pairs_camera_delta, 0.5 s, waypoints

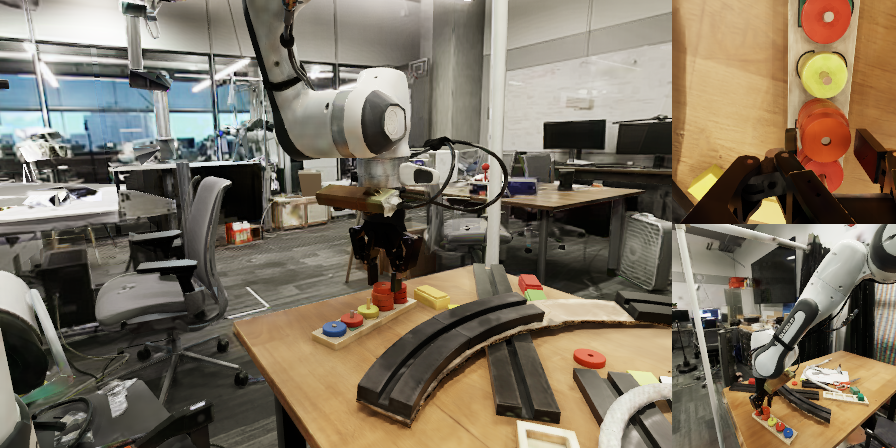R 83 101 704, 2 98 21, -72 -13 68, 42. Camera 305, -2 -98 -21

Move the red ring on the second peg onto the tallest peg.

position x=-26 y=-29 z=-34 rotation rx=-0.4 ry=-0.1 rz=+0.5 grip=+18
